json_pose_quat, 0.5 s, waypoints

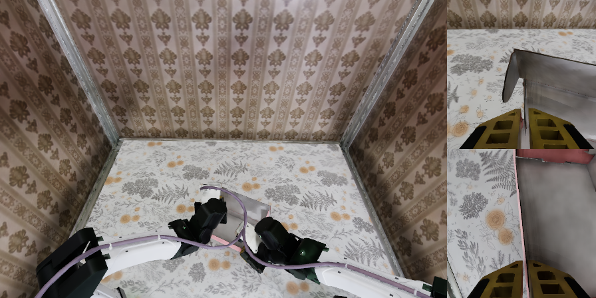R 177 -52 101, 28 56 -78, 85 -52 -7, 2. L 331 41 151, 87 -19 -45, -15 -98 11, 2. Camera -81 7 856, 67 2 -74, 3 -100 0
{"right": {"position": [0.177, -0.052, 0.101], "rotation": [0.190, -0.828, -0.451, -0.274], "gripper": 0.002}, "left": {"position": [0.331, 0.041, 0.151], "rotation": [0.088, 0.851, -0.036, 0.516], "gripper": 0.002}}

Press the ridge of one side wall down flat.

{"right": {"position": [0.205, -0.068, 0.116], "rotation": [0.170, -0.859, -0.371, -0.308], "gripper": 0.000}, "left": {"position": [0.334, 0.063, 0.142], "rotation": [0.054, 0.855, -0.020, 0.515], "gripper": 0.000}}
